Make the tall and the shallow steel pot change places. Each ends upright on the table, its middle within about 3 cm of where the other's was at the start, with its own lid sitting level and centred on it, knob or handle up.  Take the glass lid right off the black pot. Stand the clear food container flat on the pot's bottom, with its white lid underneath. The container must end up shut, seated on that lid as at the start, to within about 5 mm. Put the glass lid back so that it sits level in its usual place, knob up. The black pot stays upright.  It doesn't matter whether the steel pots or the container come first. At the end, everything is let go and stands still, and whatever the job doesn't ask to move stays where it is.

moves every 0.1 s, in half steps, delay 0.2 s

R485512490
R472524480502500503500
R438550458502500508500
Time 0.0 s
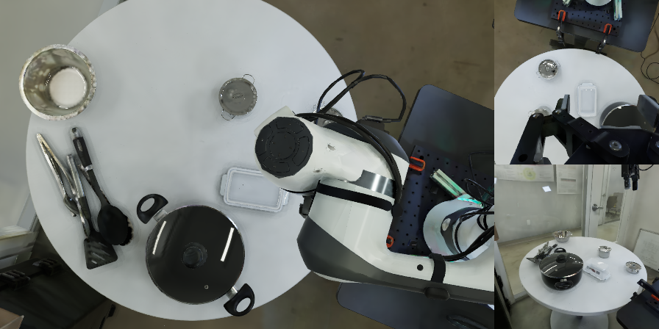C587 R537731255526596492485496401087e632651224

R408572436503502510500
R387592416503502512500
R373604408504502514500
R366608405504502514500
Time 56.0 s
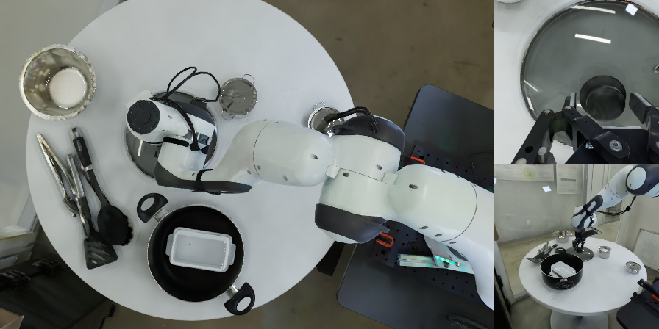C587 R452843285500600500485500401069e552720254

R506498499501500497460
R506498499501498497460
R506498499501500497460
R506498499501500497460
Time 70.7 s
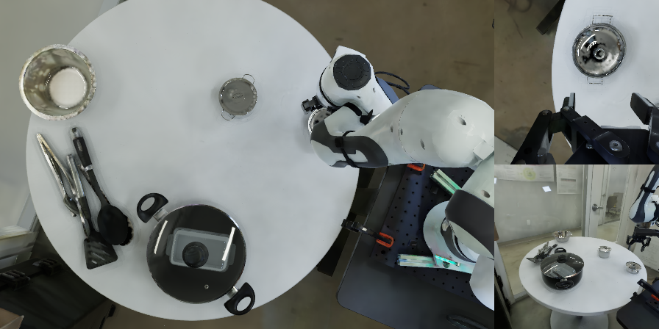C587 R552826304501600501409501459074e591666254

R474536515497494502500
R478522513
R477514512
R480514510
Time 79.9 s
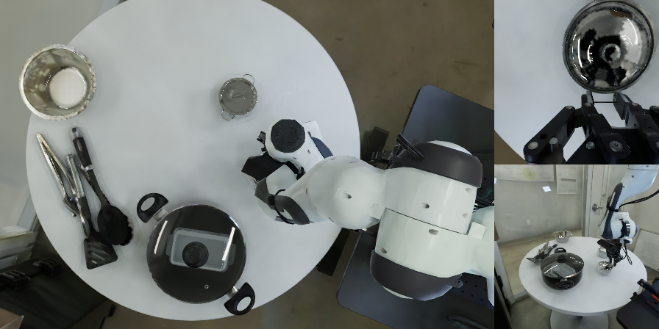C587 R525843275502600499412502548033e566681240

R487516510
R489516509503498501540
R492514507503498501540
R496510505501498502540
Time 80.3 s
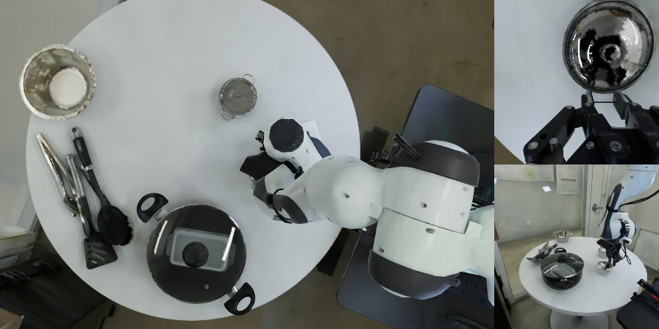C587 R524844276501600499413501548033e565682240

R498504501500498500533
R500500500500500500523
R502498499500500500514
hold
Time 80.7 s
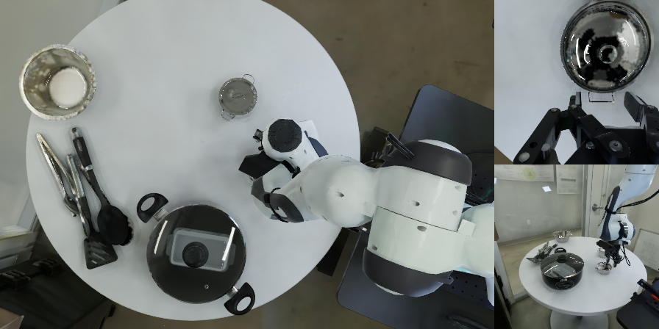C587 R523845276501600500412501548069e564684240

R502498499
R502498499
R502498499
R502498499
R502498499
R502498499
R502498499
R502498499
R502498499
R502498499
R502498499
R502498499
R502498499
R502498499
R502498499
R502498499
R502498499
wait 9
R501480502
R502464503
R504426511
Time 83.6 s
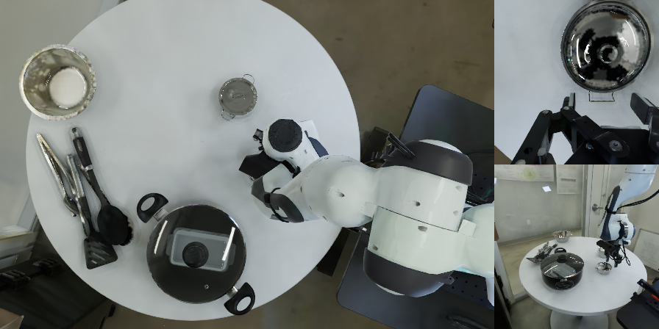C587 R523844277500600500412500548074e565682240

R505394516
R493388539
R483394561
R467424597
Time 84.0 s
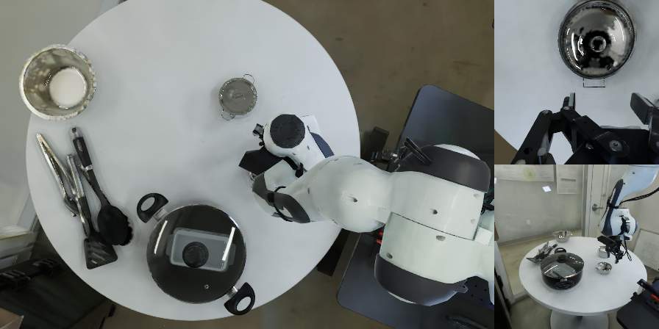C587 R522834280499600501412499547074e569677238

R454454630
R439478651499500494500
R431492665500498493500
R433506661502496492500
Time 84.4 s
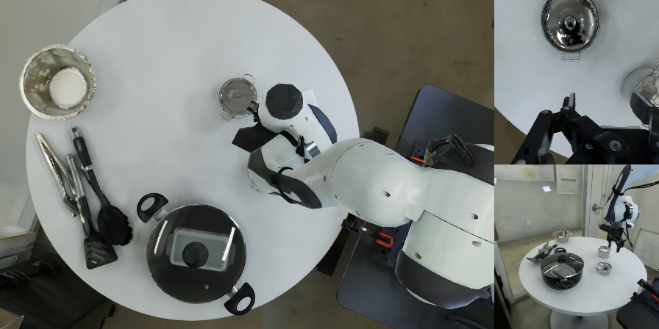C587 R517822295497600499413498549074e574673241

R437516652501496490500
R448542620501496490500
R458560593501494490500
R470570560501494490500
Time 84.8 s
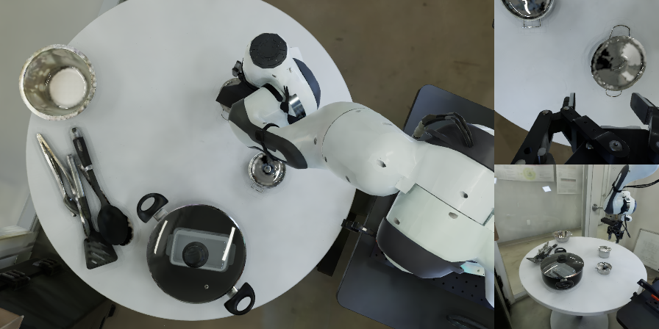C587 R508819317496600499414497550074e570680248

R478572534501494490500
R484556516500494493500
R487540510499496494500
R487526510
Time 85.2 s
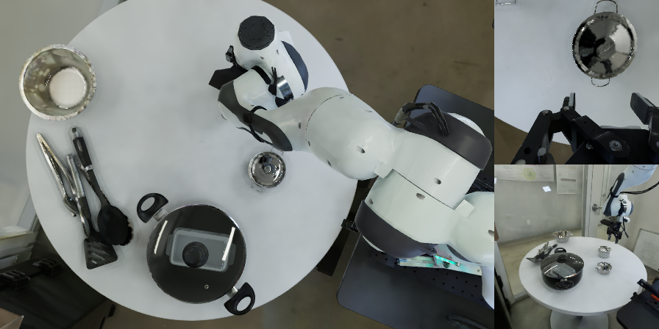C587 R506826322499600500413499549074e566686252

R490518511
R492518510
R493518509
R495518508
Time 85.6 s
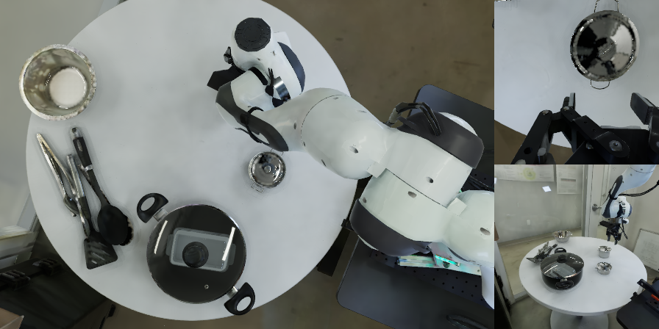C587 R505827322499600500413499549074e564688252

R497514507
R498510504
R499502503
hold
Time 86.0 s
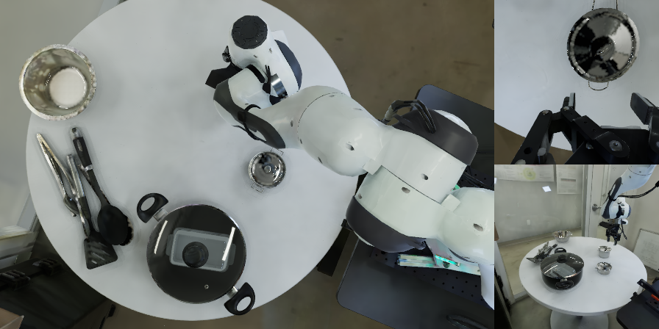C587 R505829323500600499412501548074e563690253

R502494499
R503494498
R503496498
R503496498
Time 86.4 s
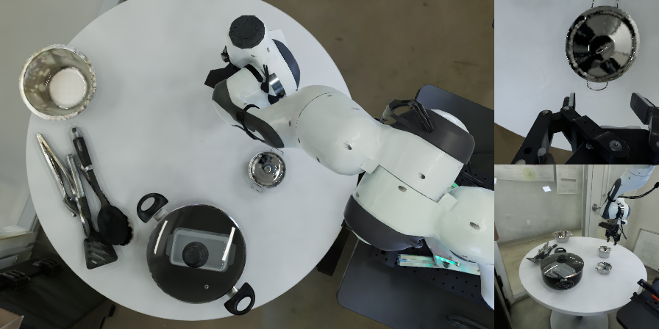C587 R504829324501600500412501548074e563691254

R502496496
R502496496
R502496496
R502496496
R502496496
R502496496
R502496496
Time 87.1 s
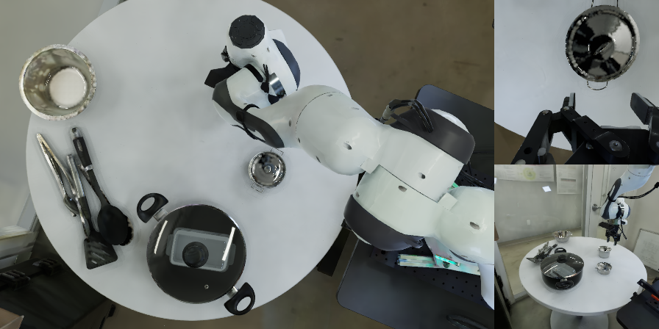C587 R504829324501600500412501548074e563691254

R502496496
R504498495
R502498496
hold
hold
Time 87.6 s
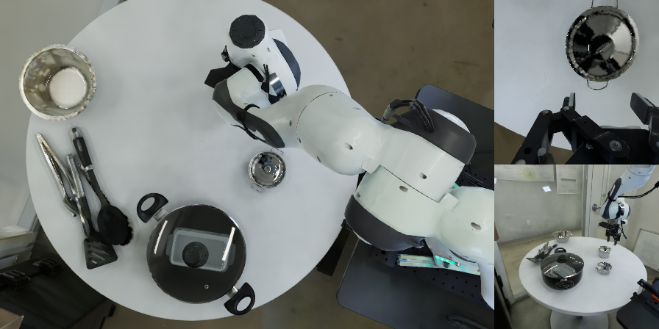C587 R505829323501600499412501548074e563690253

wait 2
R503512501
R503524501500504500500
R503538501
R499548503
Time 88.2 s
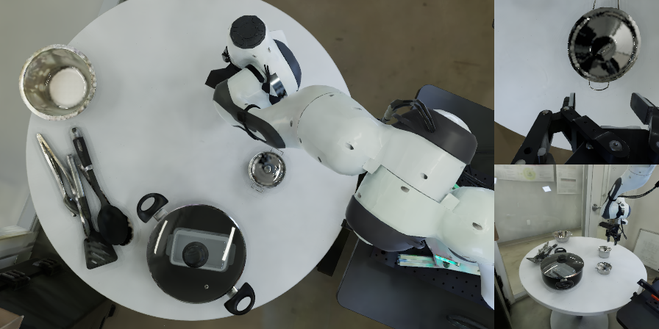C587 R505829323501600499412502548074e563690253

R495558508
R492564510504504502500
R488560514505504504500
R484556516505504504500
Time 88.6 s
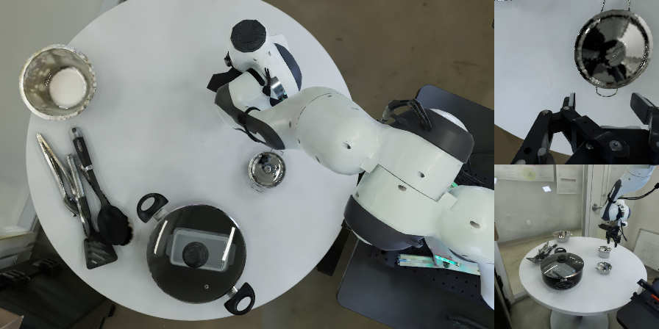C587 R507833320503600498413504549074e563692254

R481542518504504507500
R480532521504502507500
R480524521504504507500
R480520521503504505500
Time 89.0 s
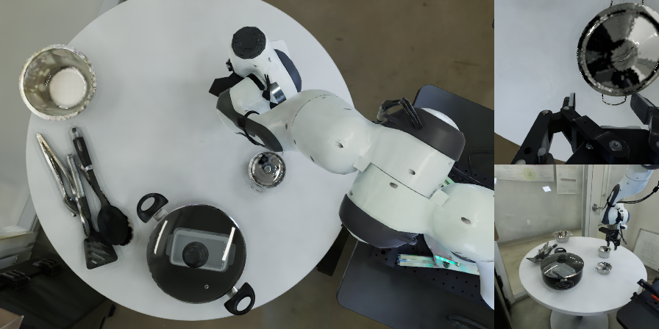C587 R507838320503600499413504549074e561694254

R480520521501502506500
R482520520501502506500
R485520518
R489516513
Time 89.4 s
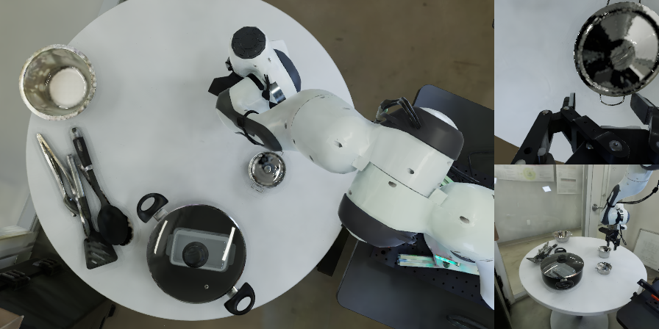C587 R506838321502600499414502550074e561695255

R492510507501498502460
R494504501501498502460
R496498498501498502460
R501494497500498500460
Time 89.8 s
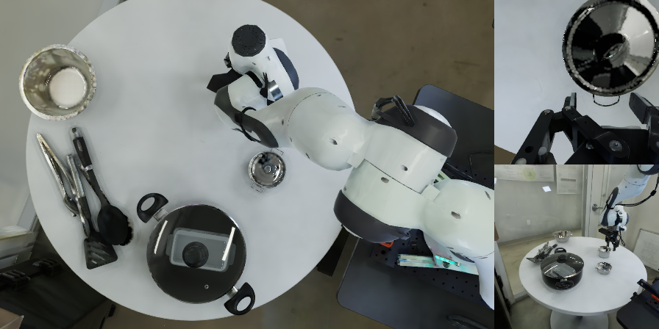C587 R505841323501600500414501550061e560698256

R502494496500500500460
R503494498500500500460
R505494497500500500466
R505494497500500500467
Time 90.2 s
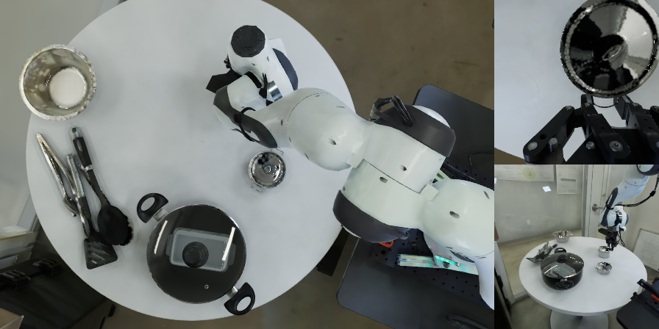C587 R504841323500600500413500550033e560698256

R505494497500500500467
R505494497
R505494497
R505494497
R505494497
R502494496
R501494497
R501496497
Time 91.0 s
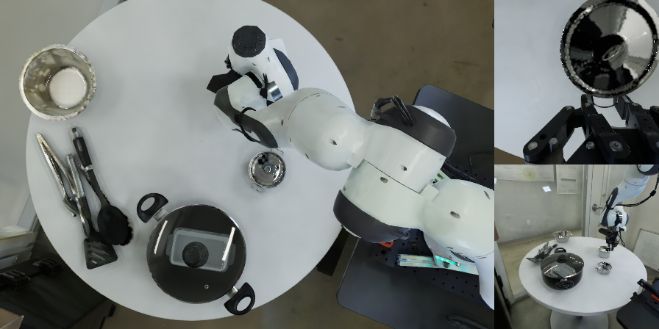C587 R505841323500600500413500550033e560698256

hold
hold
hold
hold
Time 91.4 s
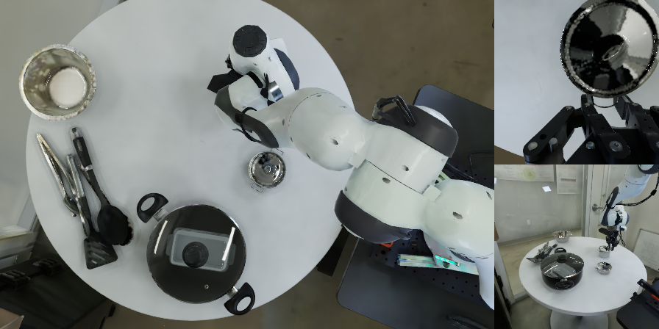C587 R505840322500600500413500550033e560697256

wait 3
R499490503
R499476503
R507456500
R517440497
R544442488
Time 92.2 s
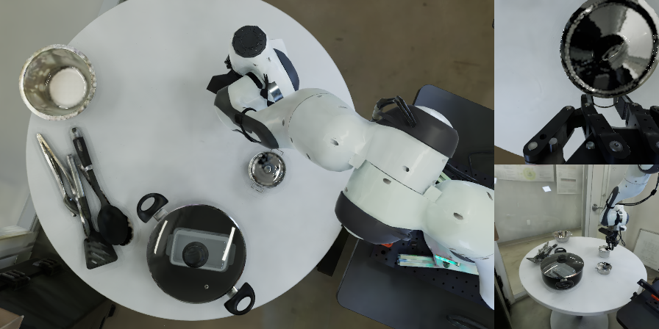C587 R504838322499600500413499550033e561695255

R567450479
R595468469
R617480465
R633488461
